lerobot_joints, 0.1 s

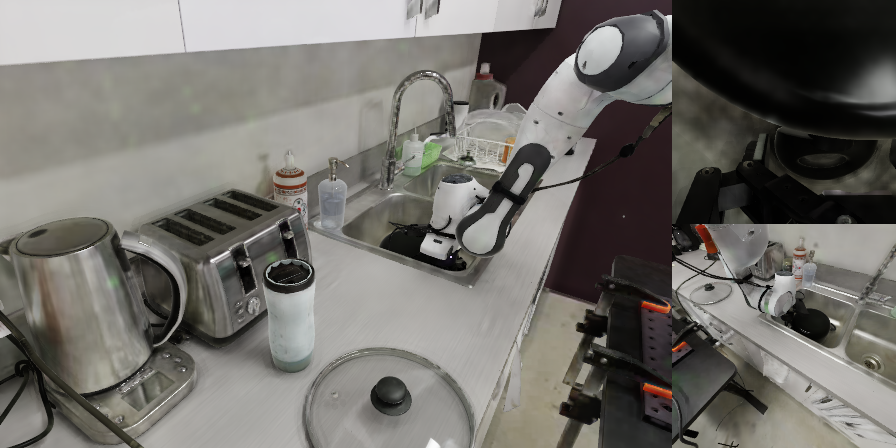R joints -42 76 12 -88 -45 163 -131, 537 -274 39, 5 -4 -100, -72 -69 0, 87. Camera 296 624 703, 47 -75 -46, -84 -54 2
{"j1.pos": -42.4, "j2.pos": 76.1, "j3.pos": 12.4, "j4.pos": -88.4, "j5.pos": -44.7, "j6.pos": 163.1, "j7.pos": -130.7, "grip.pos": 99}

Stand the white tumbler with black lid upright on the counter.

{"j1.pos": -44.4, "j2.pos": 65.4, "j3.pos": 13.9, "j4.pos": -99.0, "j5.pos": -44.4, "j6.pos": 161.6, "j7.pos": -129.4, "grip.pos": 100}
